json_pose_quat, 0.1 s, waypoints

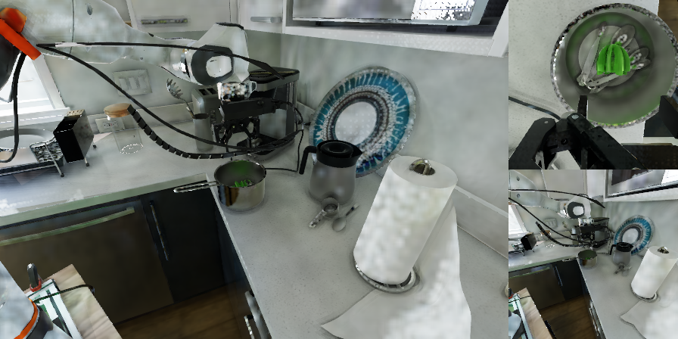R 633 -36 185, 3 2 -100, -88 47 -2, 70. Camera 145 -545 549, 63 57 -53, 66 -75 -2
{"arm": {"position": [0.633, -0.036, 0.185], "rotation": [0.016, -0.513, 0.858, 0.000], "gripper": 0.070}}

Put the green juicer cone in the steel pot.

{"arm": {"position": [0.630, -0.038, 0.186], "rotation": [0.000, -0.512, 0.859, -0.001]}}
